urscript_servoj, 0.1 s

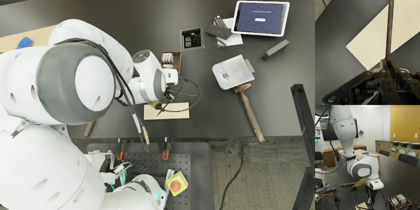R joints 9 32 -16 -139 -11 163 47, 423 -94 117, -13 -18 -97, 65 72 -22, 10. Camera 147 -203 954, 28 20 -94, 3 -98 -20
servoj([0.1524, 0.5523, -0.2794, -2.4321, -0.1842, 2.8498, 0.8134])
rq_move(227)

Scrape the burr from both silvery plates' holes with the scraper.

servoj([0.1251, 0.5661, -0.2288, -2.5118, -0.0311, 2.9843, 0.9597])
rq_move(255)
